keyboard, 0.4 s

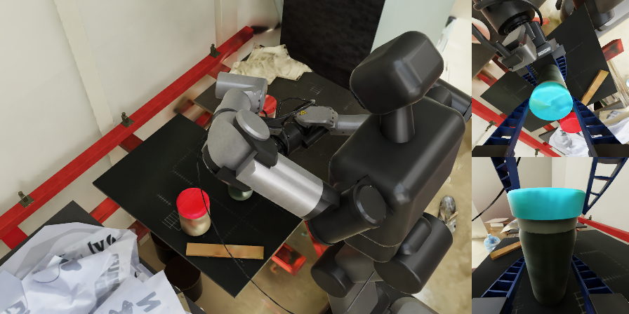R 10 1215 838, -76 10 -64, -65 0 76, 79. L 11 1112 840, -1 100 0, 28 0 -96, 81. Camera 1295, 0 80 60, 100 0 0

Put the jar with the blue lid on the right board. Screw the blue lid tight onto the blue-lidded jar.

R> x41 L> a1 f6 s1 x40
